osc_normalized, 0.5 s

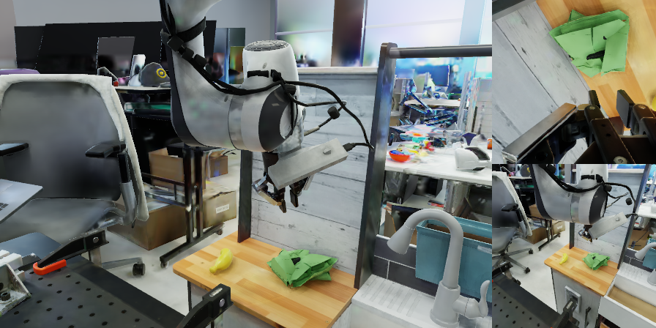R 692 -4 190, 42 11 -90, -80 51 -31, 22. Camera 91 -365 460, 76 60 -26, 62 -78 0

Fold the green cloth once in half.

done
